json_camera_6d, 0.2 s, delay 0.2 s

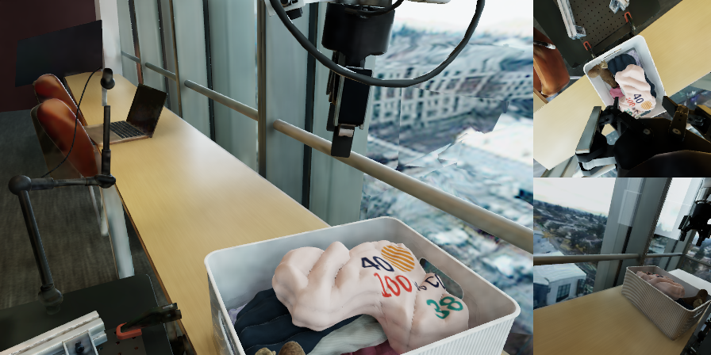R 89 -44 500, -9 90 43, 8 -43 90, 88. Camera 527, 0 -92 -39
{"arm": {"position": [0.089, -0.044, 0.500], "rotation": [-0.992, -0.118, 0.035, 0.083, -0.426, 0.901], "gripper": 0.088}}

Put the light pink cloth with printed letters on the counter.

{"arm": {"position": [0.133, -0.038, 0.527], "rotation": [-0.962, -0.130, 0.238, 0.271, -0.381, 0.884], "gripper": 0.088}}
